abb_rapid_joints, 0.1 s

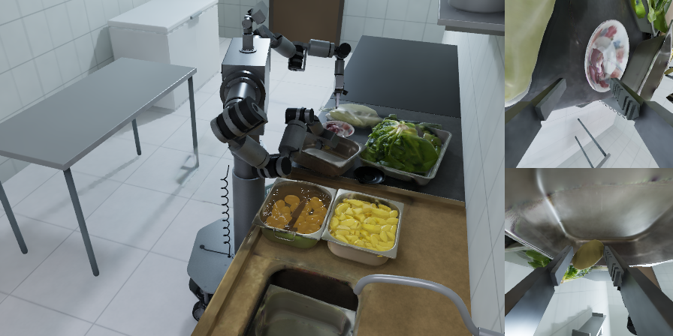R joints 128 -112 26 81 15 -78 19, 381 34 156, 35 51 -79, -82 57 1, 35. L joints -130 -50 122 -51 -88 88 10, 455 516 128, -2 -62 -79, -2 -79 62, 50. Torso joints 98. Base. Camera 206 -1727 1222, -8 82 -56, 100 10 0
T_ROB_R: MoveAbsJ [127.6,-111.9,25.6,81.3,15.2,-78.3,19.1], vmax, fine, tool0;
T_ROB_R: g_MoveTo 35.1;
T_ROB_L: MoveAbsJ [-130.4,-50.0,121.9,-51.1,-87.8,87.8,10.2], vmax, fine, tool0;
T_ROB_L: g_MoveTo 49.7;
Set_torso [97.9];
Set_base [0.0,0.0,0.0];

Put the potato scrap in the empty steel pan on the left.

T_ROB_R: MoveAbsJ [130.6,-109.8,21.0,79.9,18.6,-74.5,23.3], vmax, fine, tool0;
T_ROB_R: g_MoveTo 0.0;
T_ROB_L: g_MoveTo 50.1;
Set_base [0.1,0.0,0.0];
